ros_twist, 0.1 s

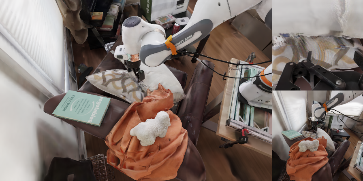R 663 243 381, -2 0 -100, -89 45 2, 89. Camera 443 675 1047, 22 -46 -86, -90 -44 0

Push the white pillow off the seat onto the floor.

twist: {linear: {x: -0.002, y: -0.003, z: -0.076}, angular: {x: 0.00, y: 0.00, z: 0.00}}
gripper: {position: 0.089}
